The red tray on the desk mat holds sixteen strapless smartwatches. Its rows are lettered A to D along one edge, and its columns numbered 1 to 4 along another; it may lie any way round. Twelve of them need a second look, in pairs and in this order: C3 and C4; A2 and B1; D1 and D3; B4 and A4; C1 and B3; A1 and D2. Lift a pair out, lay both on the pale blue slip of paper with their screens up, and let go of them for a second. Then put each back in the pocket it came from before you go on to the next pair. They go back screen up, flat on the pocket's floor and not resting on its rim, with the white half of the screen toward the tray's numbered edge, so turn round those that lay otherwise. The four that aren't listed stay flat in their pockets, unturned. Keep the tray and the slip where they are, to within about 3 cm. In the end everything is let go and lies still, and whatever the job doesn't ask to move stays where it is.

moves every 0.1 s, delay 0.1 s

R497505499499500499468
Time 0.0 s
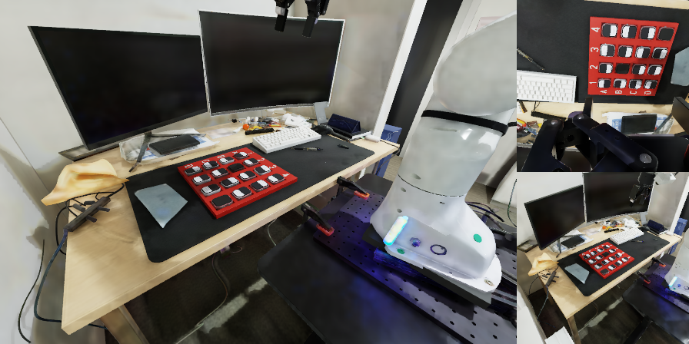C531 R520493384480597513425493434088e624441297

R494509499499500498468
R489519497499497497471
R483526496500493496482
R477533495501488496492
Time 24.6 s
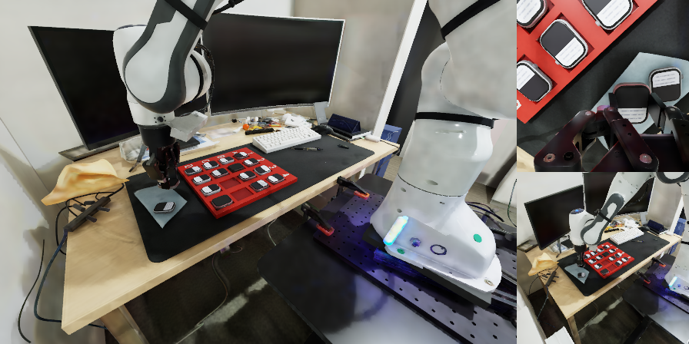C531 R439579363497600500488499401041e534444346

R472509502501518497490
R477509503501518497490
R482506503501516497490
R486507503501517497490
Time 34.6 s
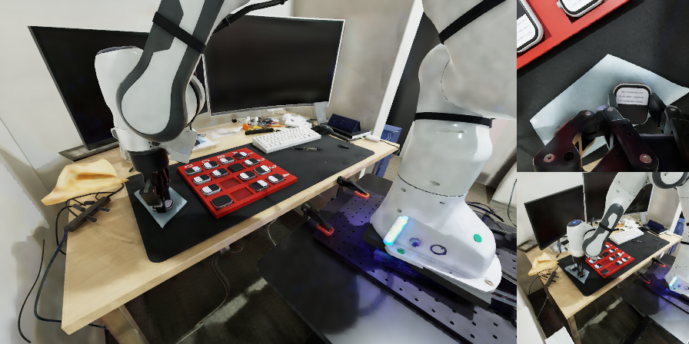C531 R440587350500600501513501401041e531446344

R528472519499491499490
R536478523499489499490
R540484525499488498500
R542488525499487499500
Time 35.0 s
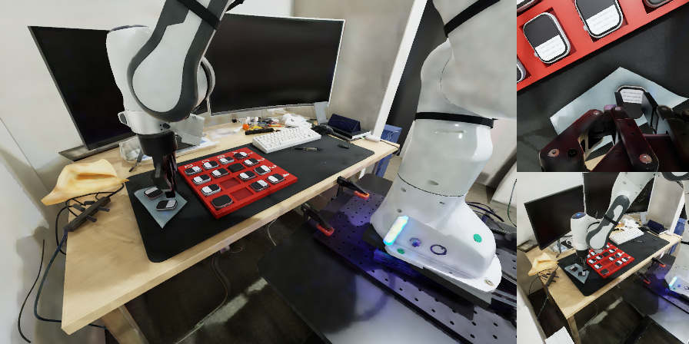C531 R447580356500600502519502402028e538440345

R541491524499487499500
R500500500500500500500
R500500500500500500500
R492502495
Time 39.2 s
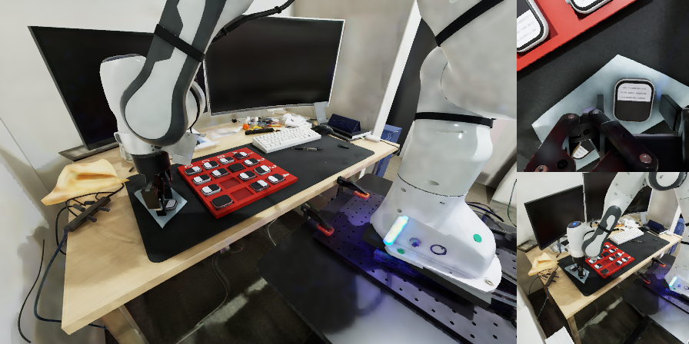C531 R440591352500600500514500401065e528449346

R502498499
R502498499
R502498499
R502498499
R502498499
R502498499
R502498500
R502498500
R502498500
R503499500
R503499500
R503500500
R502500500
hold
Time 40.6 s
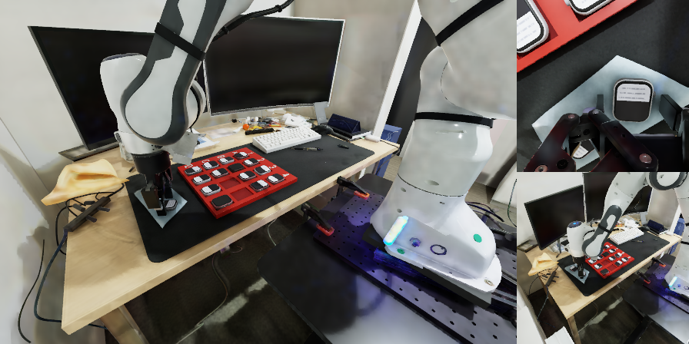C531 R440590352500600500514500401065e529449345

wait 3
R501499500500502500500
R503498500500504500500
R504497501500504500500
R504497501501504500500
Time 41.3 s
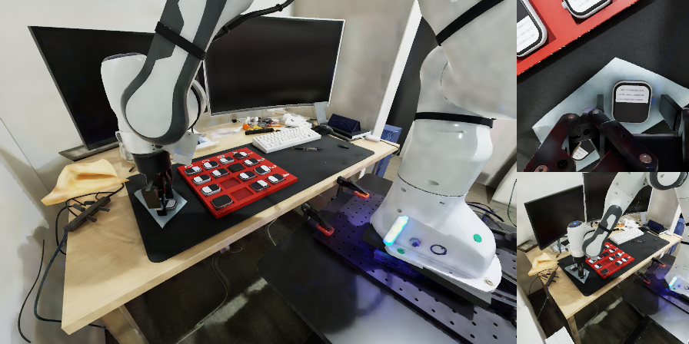C531 R440590352500600500512500401065e529448345

R502497501
R501498501
hold
hold
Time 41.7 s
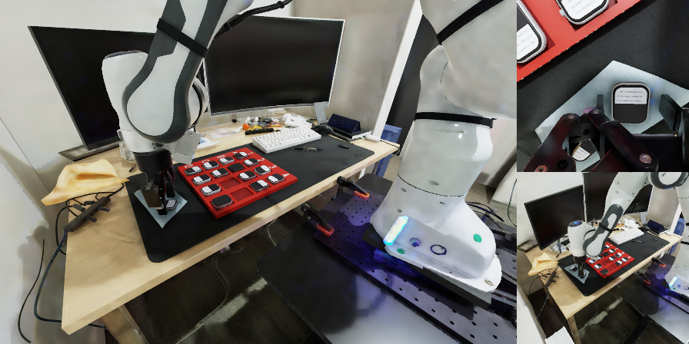C531 R441589352500600500509500400065e530447345

hold
hold
hold
hold
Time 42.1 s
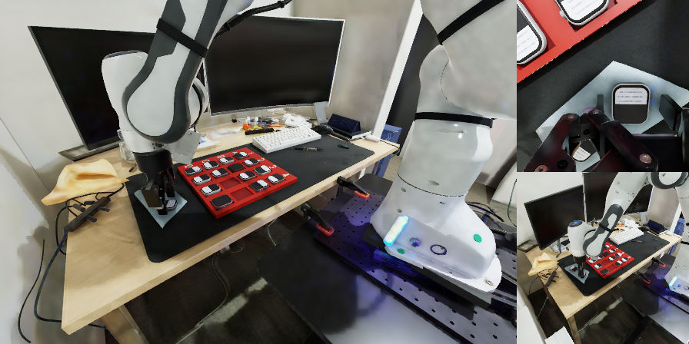C531 R441589352500600500509500400065e530447345

hold
R500500501500499500462
R500500501500499500462
R500501501500499500466
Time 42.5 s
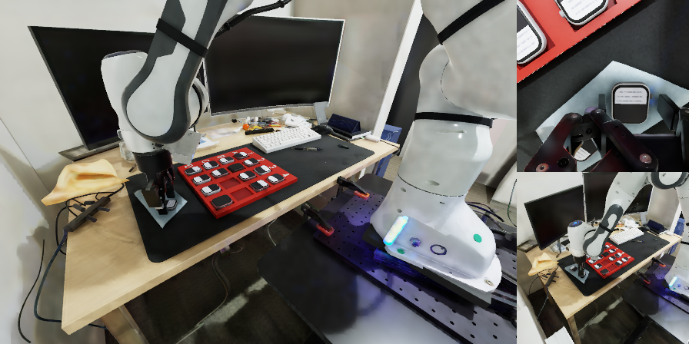C531 R441589352500600500509500400057e530447345

R500501501500499500476
R500501501500499500487
R500501501500499500487
R500501501500499500487
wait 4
R500495500
R500489500
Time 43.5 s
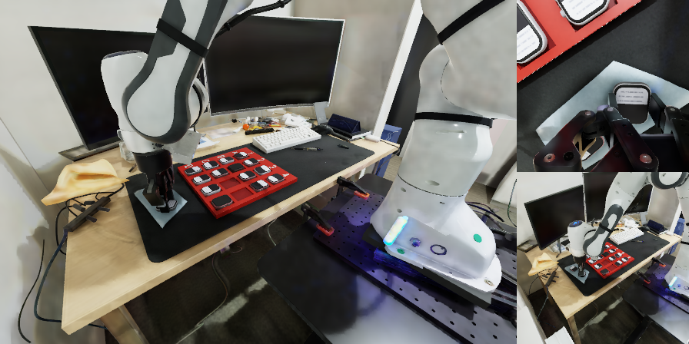C531 R441589352500600501509501400041e530447345

R504480503499498500490
R508471506499496500490
R519468511499494499490
R528469515499492499490
R536474517499491498490
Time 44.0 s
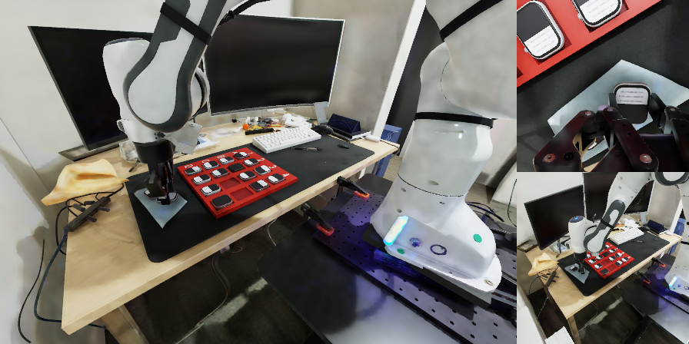C531 R442584355499600501513501401041e534444345

R540480518499490498490
R542485519499489498490
R541487518498489499490
R540490519498489500490
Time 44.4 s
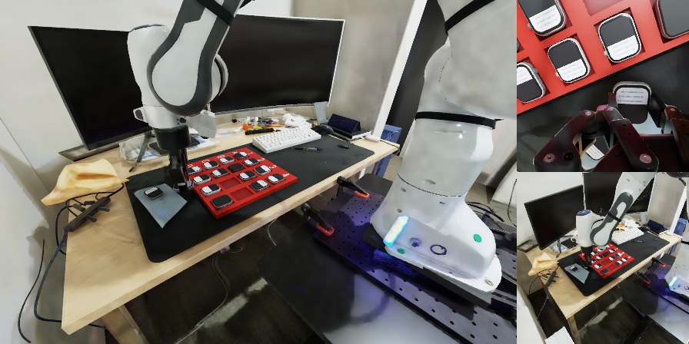C531 R453579362501600502524501403041e541438346

R538491519498490501490
R536493518498490502490
R535495518498490502490
R534498518498490503490
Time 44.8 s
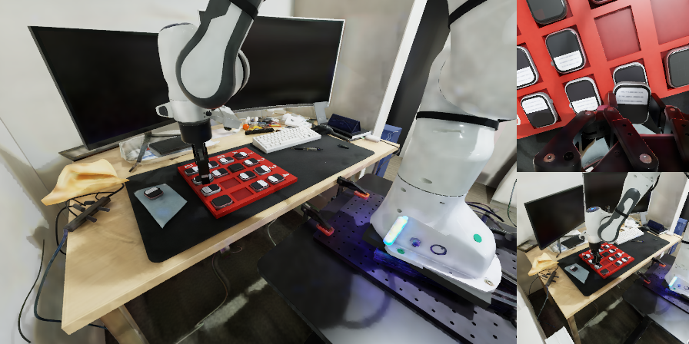C531 R465578369503600501534500406041e548434348

R531500517498490503490
R521499511499493503490
R517500509499493503490
R513501507499493503490
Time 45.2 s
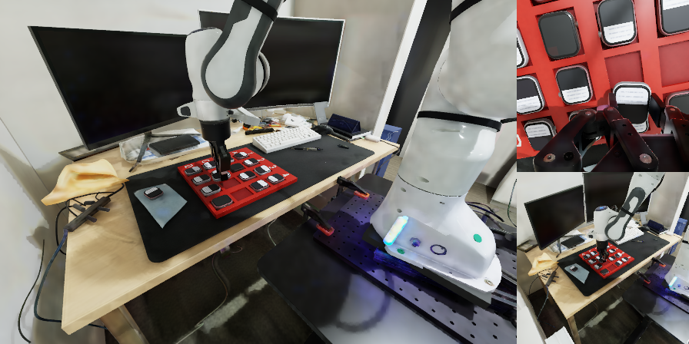C531 R476579375503600501543500410041e553432349

R509501505499494503490
R507503506499494503490
R505503505499493503490
R502502504499494502490
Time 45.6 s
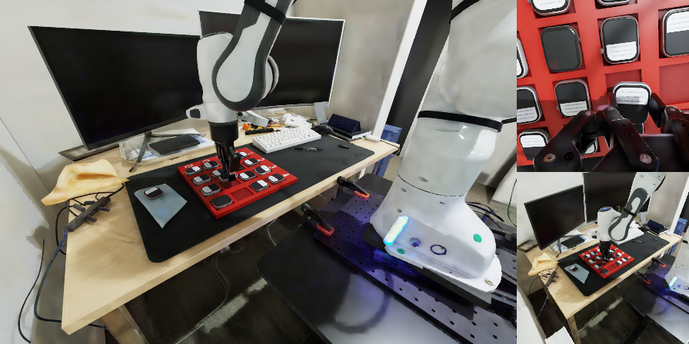C531 R480581377502600501549500413041e554432349

R499503502499493502490
R497505501499493502490
R495505500499494503490
R494506500499494503490
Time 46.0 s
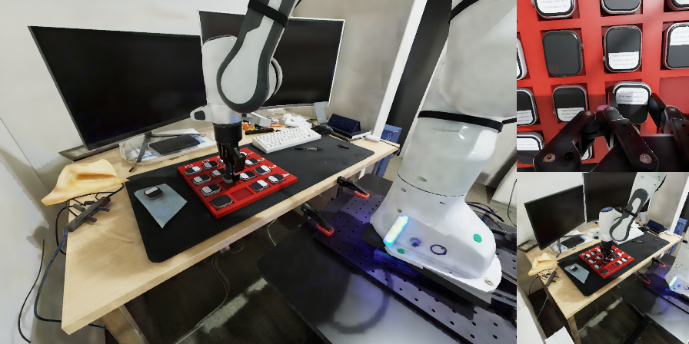C531 R482582378503600501555499417041e554432350

R493507500499494503490
R492508500500495502490
R492507500500496502490
R491506500500498502490
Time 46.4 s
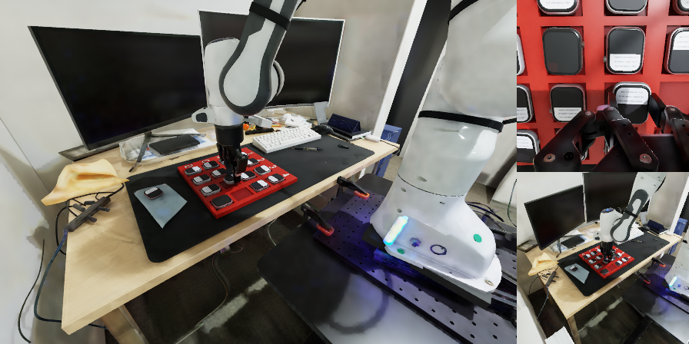C531 R483583377502600501560499420041e554432350

R491505500
R491505500
R491504501
R491504501
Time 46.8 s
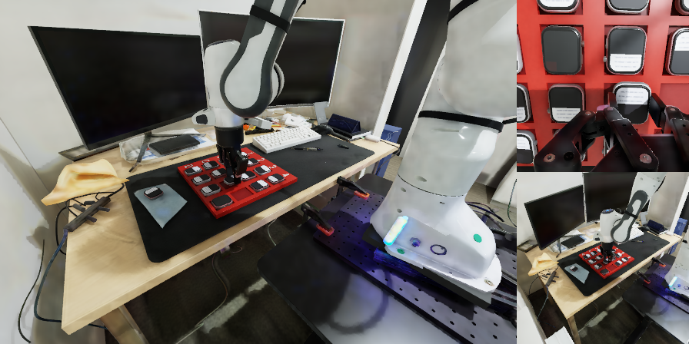C531 R483584377502600501561499421041e553432351

R491503501
R491503501
R492503501
R494502501
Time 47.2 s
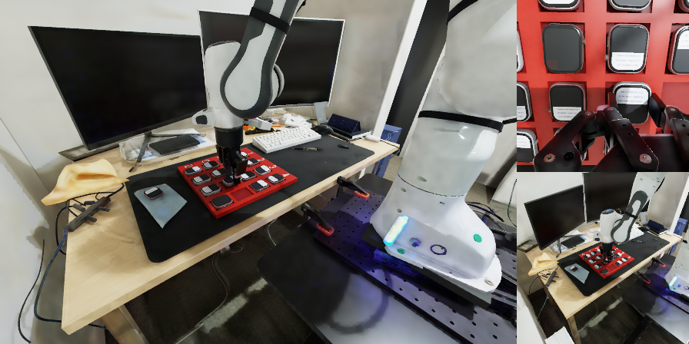C531 R482585377501600501561500421041e553433351

R495501501
R497500501
R498500501
hold
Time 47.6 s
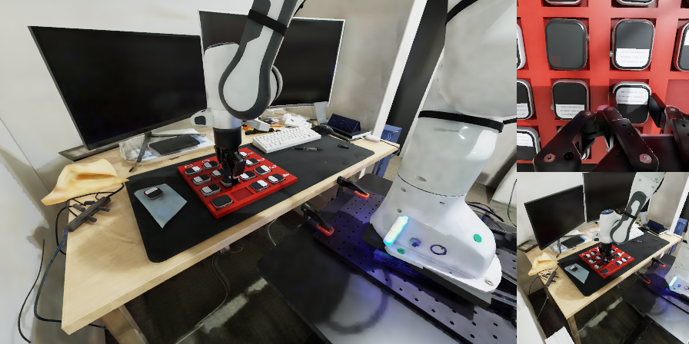C531 R481585378500600501561500421041e552433352

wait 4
R501501500
R500502500
R500503500
R500504500
R499504501
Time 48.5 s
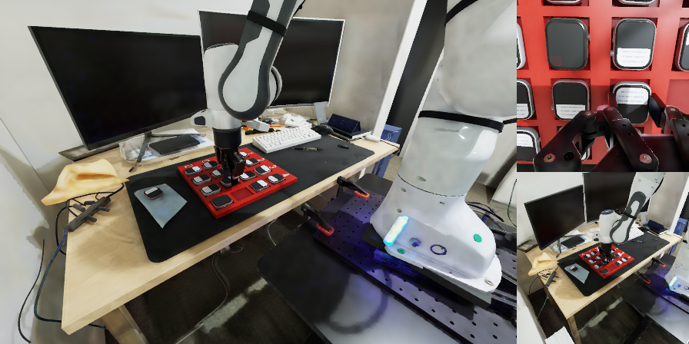C531 R481586378500600500561500421041e552433352

R498503501
R497503502
R498502502
R498502501
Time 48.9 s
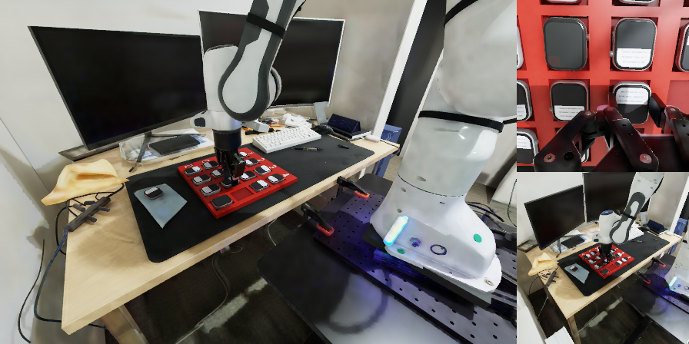C531 R481586377501600500561500421041e551434353

R499502501
R499502501
hold
hold
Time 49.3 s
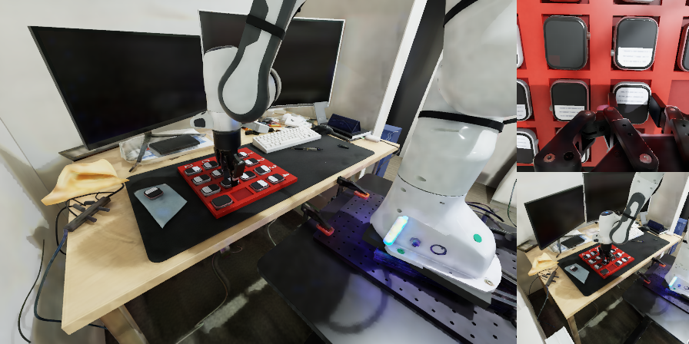C531 R480587377500600500561500421041e551434353

hold
hold
hold
hold
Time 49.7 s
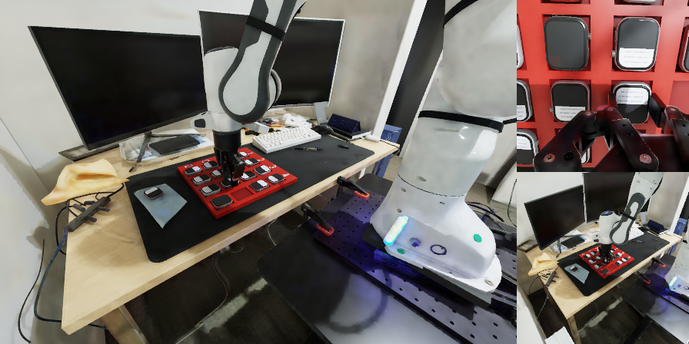C531 R480587378500600500561500421041e551434353

hold
hold
R500500499500500500515
R500500499500500500515
R500500499500500500515
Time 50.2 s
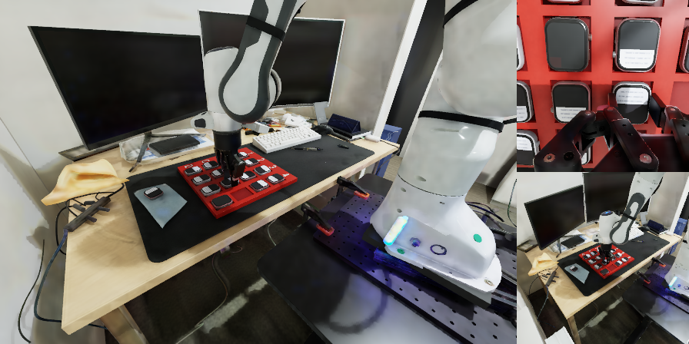C531 R480587378500600500561500421045e551434353

R500500499500500500507
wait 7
R501494500
R501489500
R493481497500504500500
R486474495500508500500
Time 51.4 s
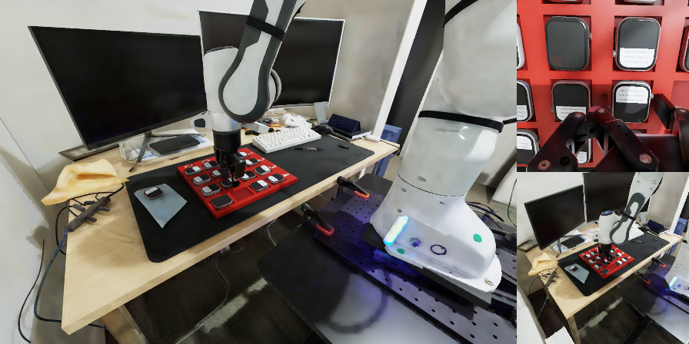C531 R480587378500600501561501421056e551434353

R475473490499514499510
R469475486499518498510
R464480483498521498507
R462485483498522498500
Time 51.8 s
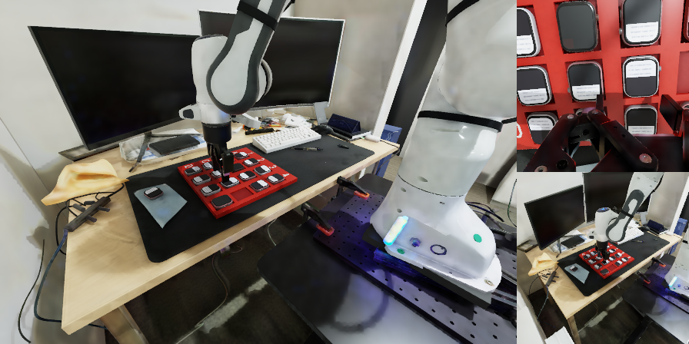C531 R472581377498600502550503414066e551434351

R460492484498523498500
R459497486497523497500
R458501486497524497500
R457503487497524497500
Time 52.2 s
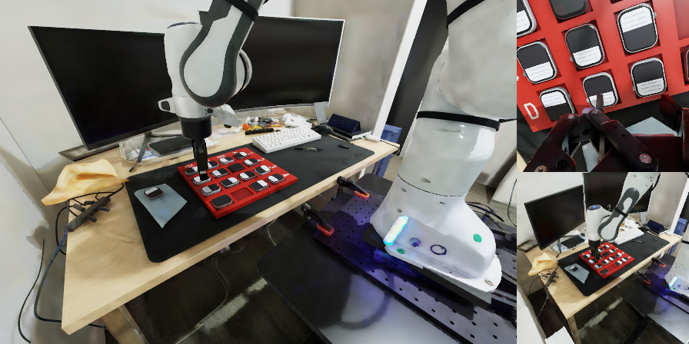C531 R460577373497600502530503405066e547435349

R457505487497523497500
R457506486497523496500
R456507486497523496500
R456508486498523497500
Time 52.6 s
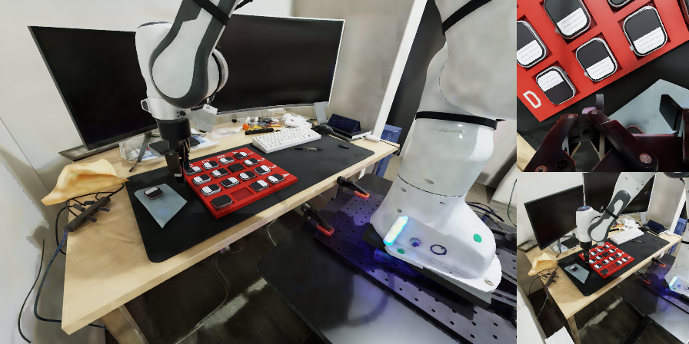C531 R447577370497600502507502400066e539440349

R456511486498523497500
R459512487498522497500
R470511490497517496500
R474512492497517497500
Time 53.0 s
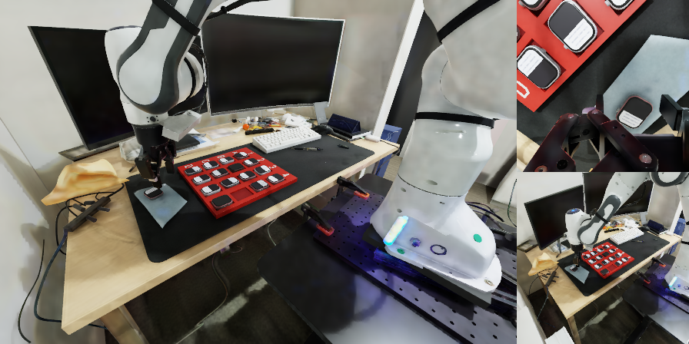C531 R434580367497600502486502401066e531446348

R479512494497517497500
R484510495498515497500
R489512494498516496500
R493512494498517496500
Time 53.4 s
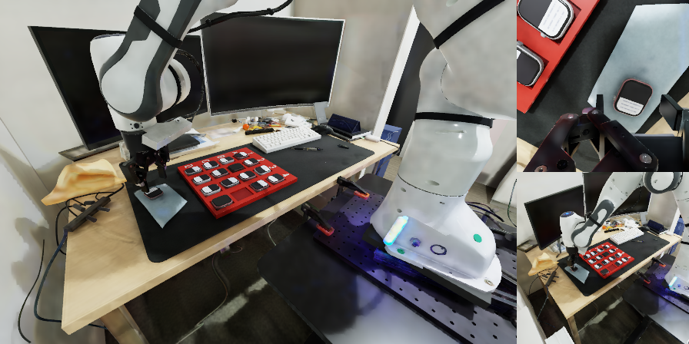C531 R428583366497600502470501405066e526451347

R496510495497515497500
R498510496497516497500
R500509497497517497500
R501507497498515497500
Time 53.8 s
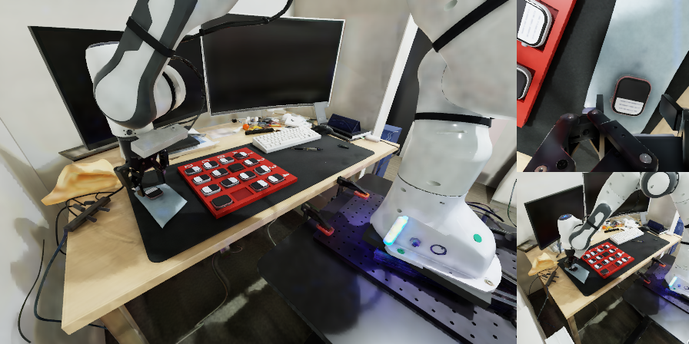C531 R426586365498600502456501410066e524454346

R502507497498514497500
R502507496498513498500
R502506496497511498500
R501505496497509498500
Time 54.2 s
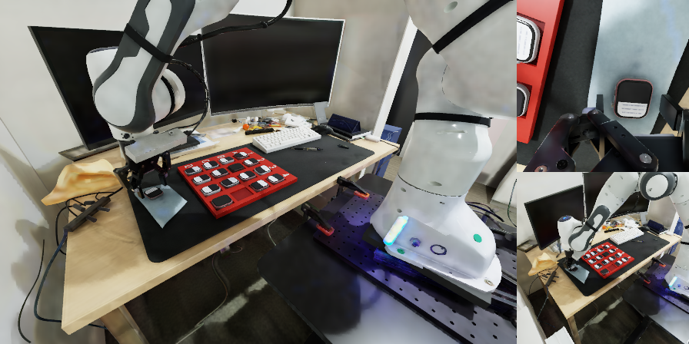C531 R426588365499600502444501417066e522456345

R500504497497506498500
R500503497498504498500
R501503497498502498500
R501502496498502498500
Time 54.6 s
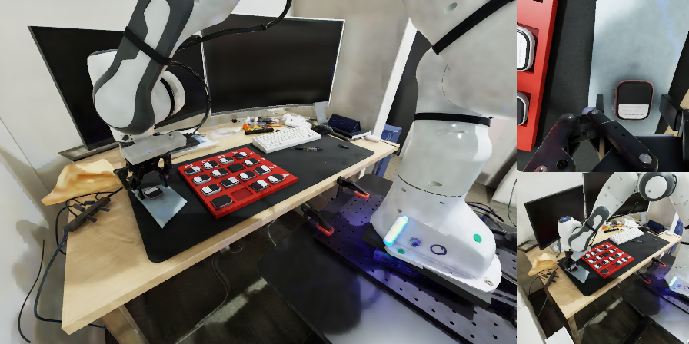C531 R426589366499600502440501420066e522456345

R501502496498501498500
R501501496
R501501497
R502501497
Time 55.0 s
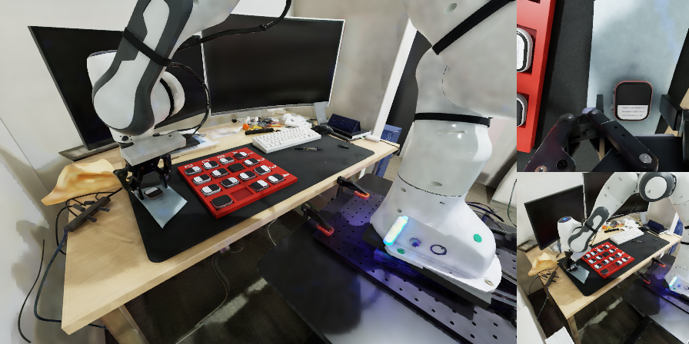C531 R426589365499600502439501420066e522457345

R502501498
R502500499
hold
hold
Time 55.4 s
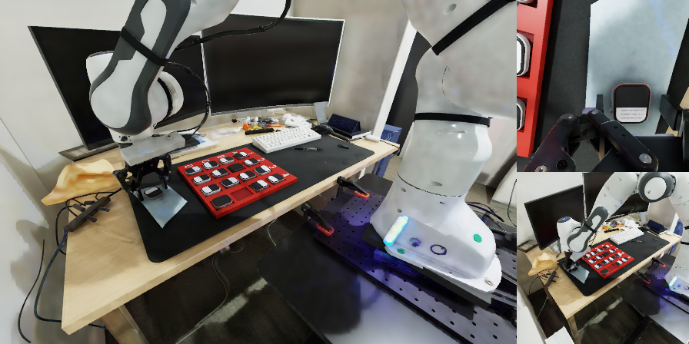C531 R426590365500600501438501421066e521457345

hold
hold
hold
hold
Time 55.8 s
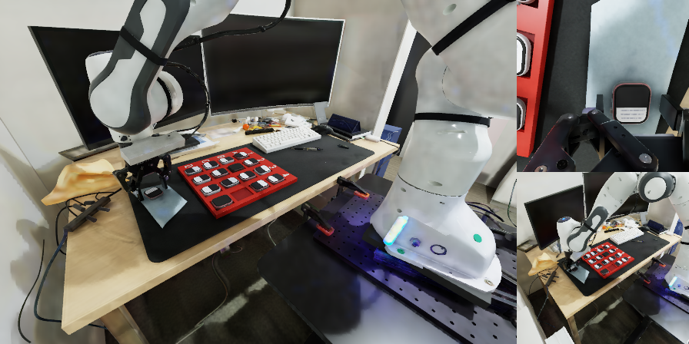C531 R426589365501600500439501421066e521457345

hold
R500500500500500500461
R500500500500500500461
R500500500500500500465
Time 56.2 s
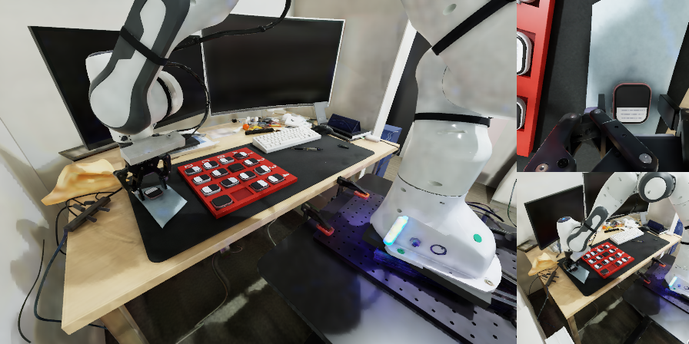C531 R426589365501600500439501421058e521457345

R500500500500500500475
R500500500500500500486
R500500500500500500487
R500500500500500500487
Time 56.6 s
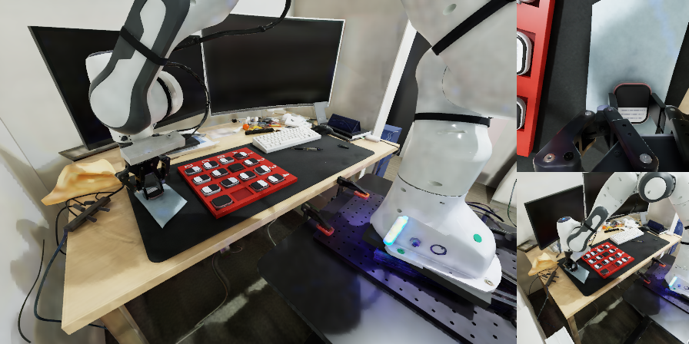C531 R426589365501600500439501421041e521457345

R500500500500500500487
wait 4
R500494500
R500489500
R506480500500505500490
R512471500500510500490
R525469500500517500490
R536470500500523500490
